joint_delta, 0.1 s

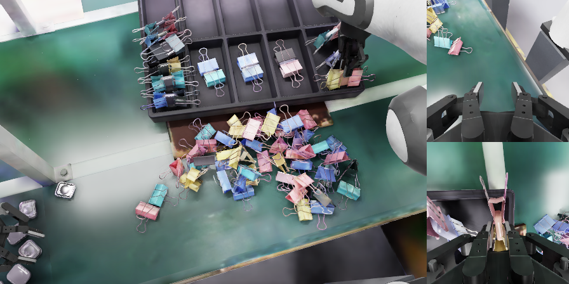R joints 17 40 -30 -94 18 108 32, 585 -388 104, -35 4 -94, -93 11 35, 15. L joints -65 -66 94 -134 35 97 63, 342 419 153, -29 -56 -77, -90 42 3, 40. Camera 158 89 936, 36 -10 -93, -27 -96 0

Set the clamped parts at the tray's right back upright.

R513468492472493517498485 L500500500500500500500499
